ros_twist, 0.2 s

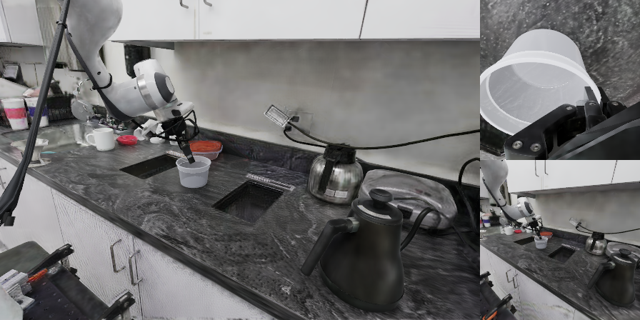R 606 66 67, 30 -24 -93, 62 79 0, 5. Camera 2 -500 379, 80 48 -35, 53 -85 6

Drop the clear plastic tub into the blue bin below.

twist: {linear: {x: -0.001, y: 0.000, z: 0.082}, angular: {x: 0.00, y: 0.00, z: 0.00}}
gripper: {position: 0.000}
